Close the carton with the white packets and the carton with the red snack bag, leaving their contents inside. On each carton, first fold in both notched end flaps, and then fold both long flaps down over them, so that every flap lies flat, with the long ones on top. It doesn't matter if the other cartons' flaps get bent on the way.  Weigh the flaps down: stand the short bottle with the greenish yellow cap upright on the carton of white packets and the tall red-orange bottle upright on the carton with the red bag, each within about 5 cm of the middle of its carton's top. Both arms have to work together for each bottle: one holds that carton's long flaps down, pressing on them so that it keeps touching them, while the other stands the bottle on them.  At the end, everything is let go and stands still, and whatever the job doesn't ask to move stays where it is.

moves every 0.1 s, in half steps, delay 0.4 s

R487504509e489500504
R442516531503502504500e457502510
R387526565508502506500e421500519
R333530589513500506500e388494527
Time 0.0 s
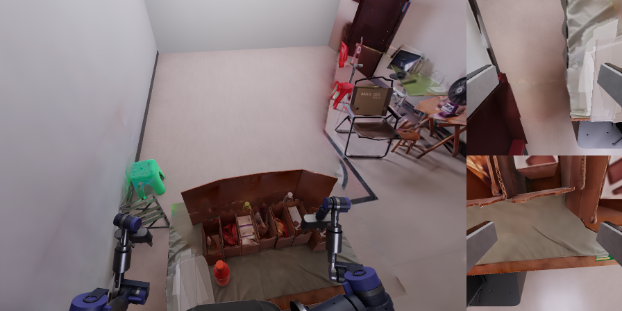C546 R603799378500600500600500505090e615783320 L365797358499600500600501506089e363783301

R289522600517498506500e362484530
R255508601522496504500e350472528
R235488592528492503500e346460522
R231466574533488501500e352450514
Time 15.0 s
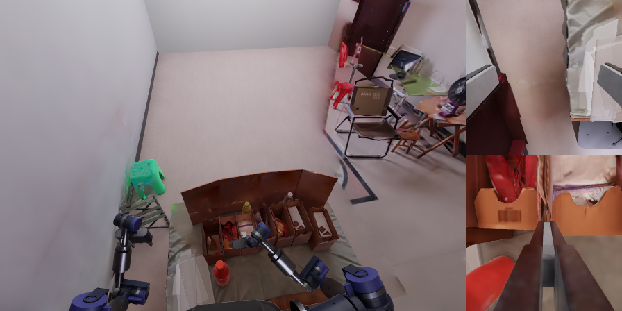C546 R504815368486593534598508517000e582787310 L365797358499600500600501506089e363783301

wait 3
R503500499
R504500500
R508500502
R511502501
R506502501
R506502501
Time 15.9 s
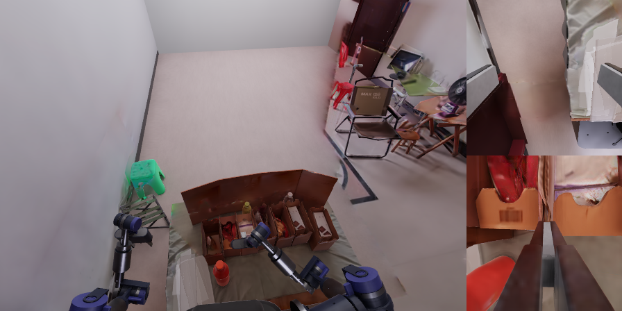C546 R504815368486593534598509517000e582787310 L365797358499600500600501506089e363783301

R508502502
R508502502
R504500500
R504502500
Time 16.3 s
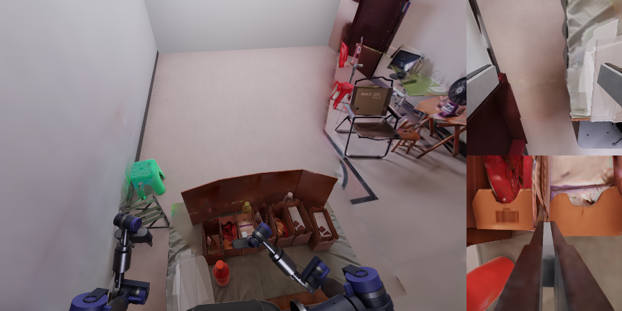C546 R505815369486593534598509516000e583788310 L365797358499600500600501506089e363783301

R506502501
R507502499
R507502499
R506502501
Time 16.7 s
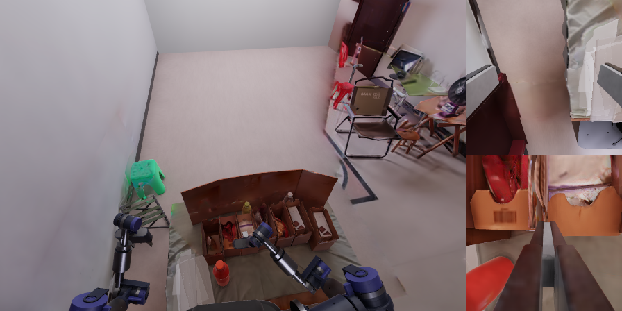C546 R506815369486593534598509516000e584788310 L365797358499600500600501506089e363783301

R504502500
R504502500
R506502501
R506502501
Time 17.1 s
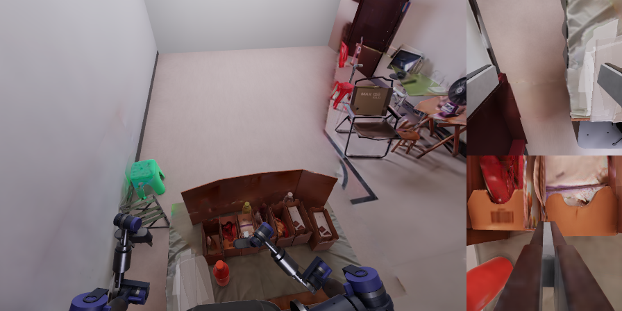C546 R507816369486593534598509516000e585788310 L365797358499600500600501506089e363783301

R506502501
R504502500
R504502500
R506502501
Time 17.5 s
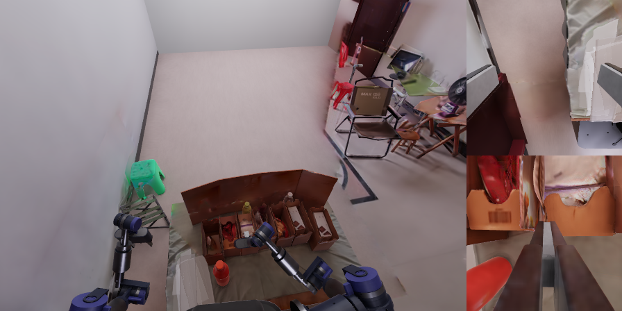C546 R508816369486593534598509516000e586788310 L365797358499600500600501506089e363783301

R504502500
hold
hold
hold
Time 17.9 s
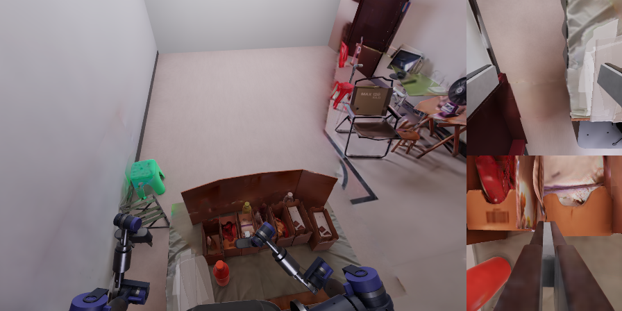C546 R509816369486593534598509516000e586788310 L365797358499600500600501506089e363783301

R500500500
hold
R500498500
R503498499
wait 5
R481484506
R460470513499500497500
R469478509
R489492504
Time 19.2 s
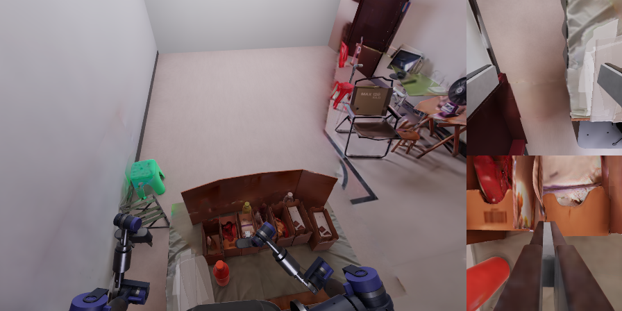C546 R510816370486593534598509516000e586788310 L365797358499600500600501506089e363783301

hold
hold
L514506512e509500504
L556518546503498499500e534500517
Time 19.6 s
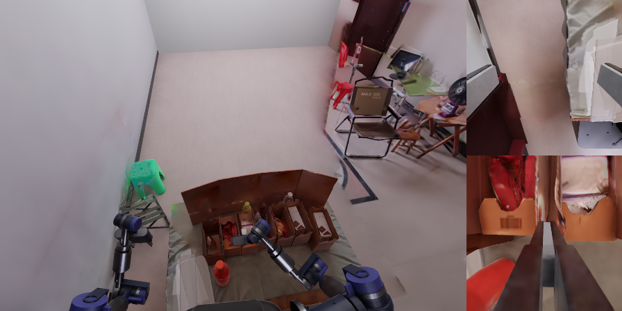C546 R505812371487593533598508516000e581786313 L365797358499600500600501506089e363783301

L612534585506496496500e569496532
L666542614511496496500e600490541
L710538629516498499500e622482547
L743528632521502502500e637470548
L761512621527504504500e642458542
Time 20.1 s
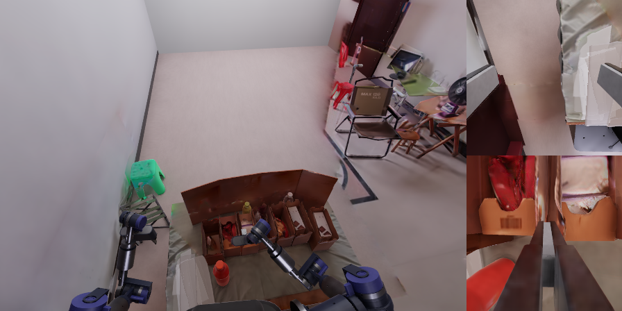C546 R505812371487593533598508516000e581786313 L373800365500600501600500507089e369782304

L763490604531506504500e638450533
L750472582534510504500e627446523
L717464559535512502500e607450513
L665464537529510501500e581460504
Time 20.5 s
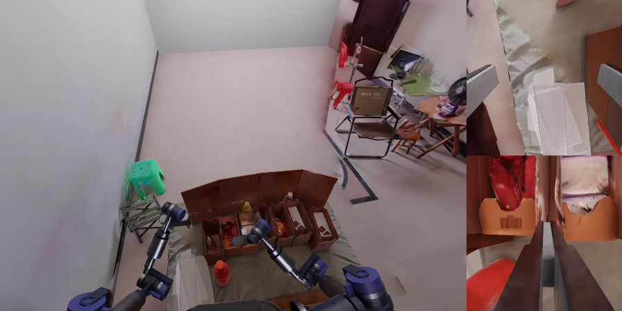C546 R505812371487593533598508516000e581786313 L419808392499599515600499509089e393778313

L598474520515506501500e550472503
L537488507e519488503
L508498502
hold
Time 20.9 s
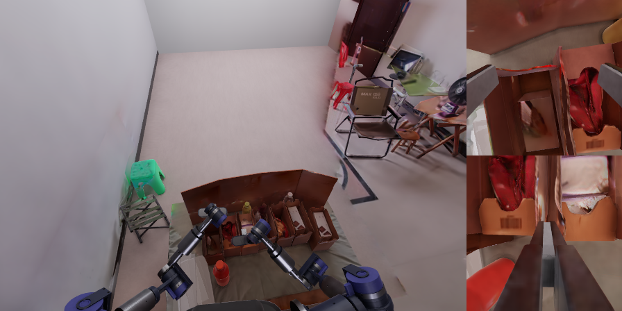C546 R505812371487593533598508516000e581786313 L467803407499593538600499503089e417768317

hold
hold
R501510503499500497500 L496508509500496500481
R501520503 L492516516500492500481
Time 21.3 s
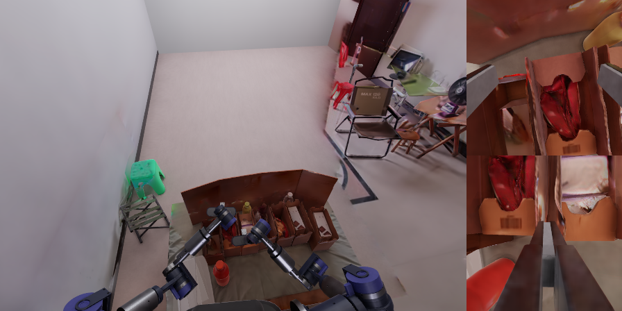C546 R505812371487593533598508516000e581786313 L476801409500591542600500501089e423765317

R501524503500500496500 L493518519500492500493e478488527
R500524504 L493520519498492499500e471484535
R500524504502500496500 L489518521497492501500
R499516502 L496510513
R489512499500500496500 L499512511
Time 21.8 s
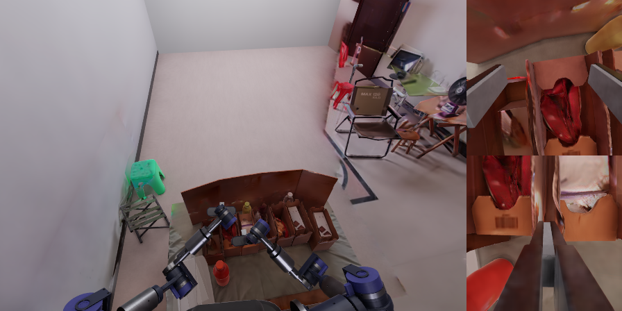C546 R505814371489594533599506516000e581786313 L476803410499591541600500504073e423764318

R480512499 L499518511500498500500e477488524
R475512501501500498500 L499520511498496499500e474484530
R475512501501500498500 L495520515
R473514500500500496500 L498520513499496502500
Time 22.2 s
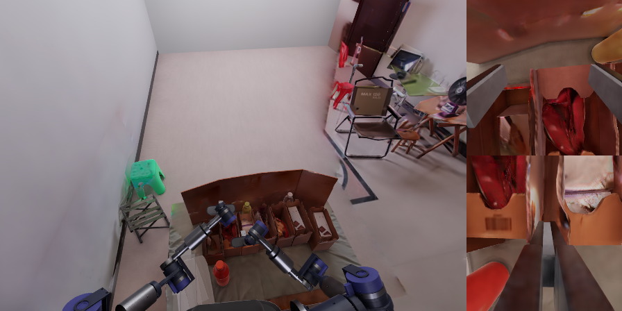C546 R506820372492594533599502516000e581786312 L473806415496591541600500510073e419761324

R478512500 L500518509
R479512501 L499520506e483490516
R481518502 L501524503e476494517
R479520501 L496526503
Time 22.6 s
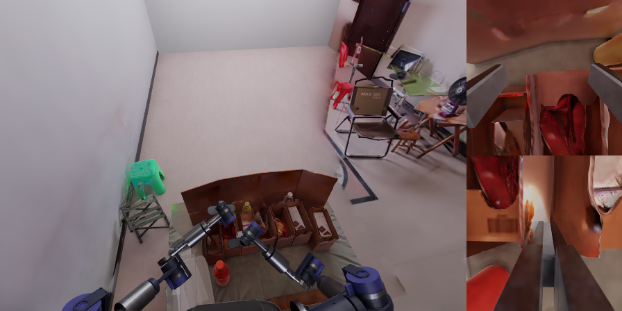C546 R502822372494594533599501516000e578786313 L474810417496592540599500511073e416760327

R480520499 L498528499
R482518500 L500526500
R501502503 L506518501498500499488e493492510
R516486504 L513510500498500499488e495486515
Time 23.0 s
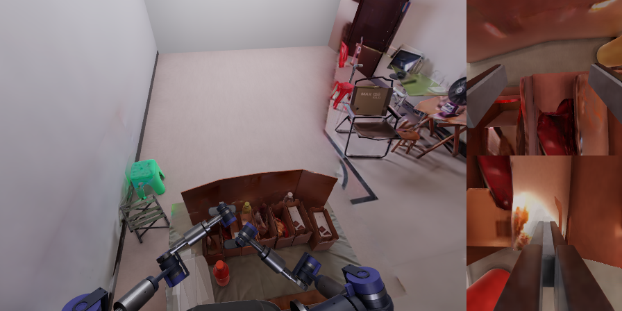C546 R497826372496594533599499516000e574785312 L474815418495592539599500513073e415758329

R521482504 L513504502500500500495
R522484504e520500514 L513506500
R518486504e517500515 L513506502
R520486505 L513506502
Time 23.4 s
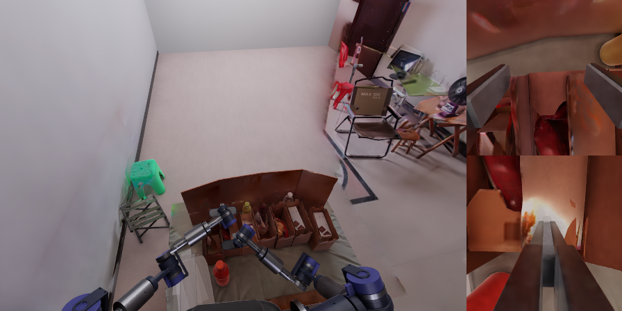C546 R495828372495594533599499516000e573784312 L475820418495592539599500513064e414758329

R521482506 L515506501e498486513
R522482504 L516506499e499482515
R522482504 L514506503
R518486504 L510506503
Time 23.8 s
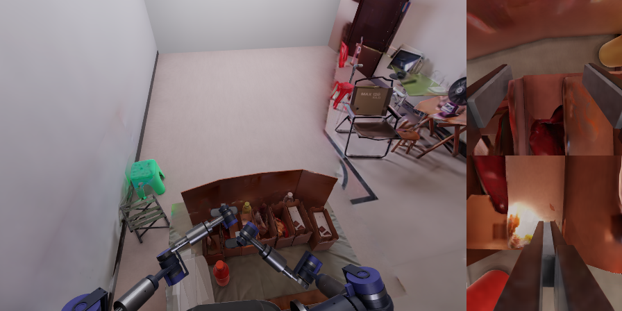C546 R499825373495594533599499516000e576785314 L476821419494592539599500513062e416756331

R516500504 L511512501502500501488
R517512502 L517520497503500499488
R519516503 L518522496503500499495e505492503
R519516503 L516524495e506490505
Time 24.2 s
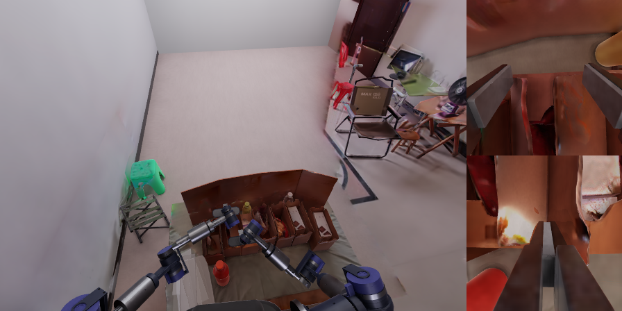C546 R503821374495594534599499515000e579785315 L479823419494592539599501513062e417753332

R514512503 L510518498
R516514504 L507496499504504502500
R519518503 L504478500506508501500
R521522502 L504474502506508501500
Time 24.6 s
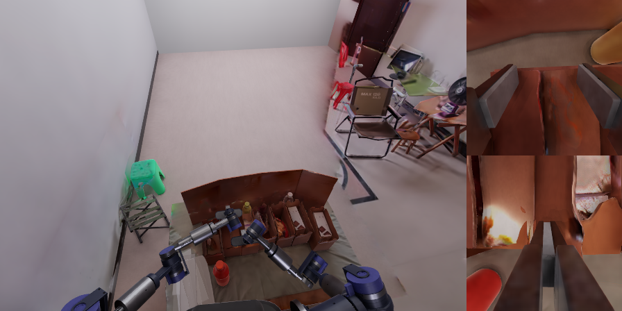C546 R507823375496594533599499515000e582786315 L484827418495592540599500513052e419752332

R521522502 L499476502506508501500e471496517
R517514502 L500484500504506500500e473492518
R506474501500500500540 L502472510508512502519
R500436500500500500540 L508456515513518502519
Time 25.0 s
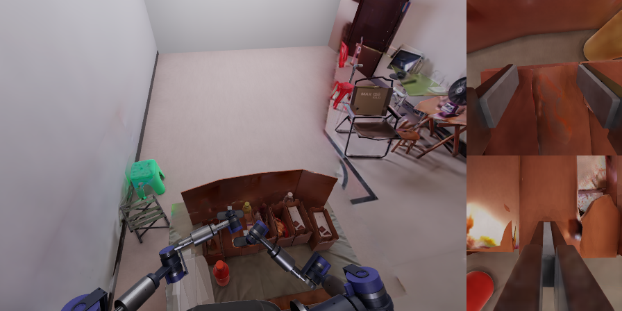C546 R510826375496594533599499515000e585787314 L486826417497591542600499510052e419752332

R498422504502500501540 L512452517513520500506
R496422503502500501534 L509452518514520498500
R510456503500500500520 L513472515513518497500
R522490504 L516494513510514498500
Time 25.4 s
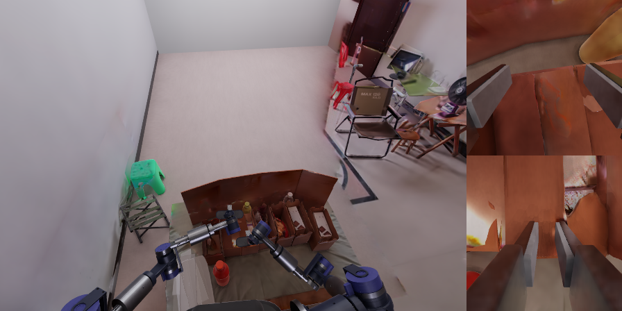C546 R514825375496594533599499515026e588787314 L487820418500588548600500501068e413752335

R527504504 L519502512508512497500e487496507
R529506505 L519502512508512497500e487494507
R525504504 L516500513508510497500
R514514503 L519500512508512497500
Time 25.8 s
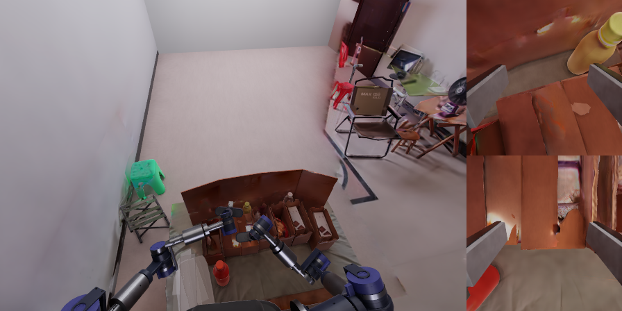C546 R514812376495594534599500515071e585784319 L489812422508583555599499488071e407752337

R504524500 L521500511508514497500
R501528498 L521500511508514497500
R501530498 L521502513508514497500
R500522500 L513502509505508498500
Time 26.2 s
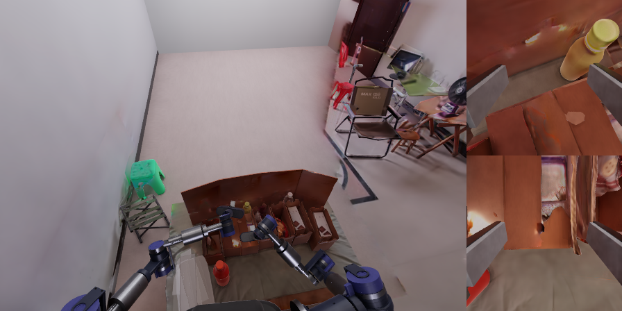C546 R520814377495594534599499515071e589785318 L493812424514579559598498479071e404752337

R500500500500500500500 L500500500500500500500
R500500500 L500500500500500500500
R497496501
R500492500
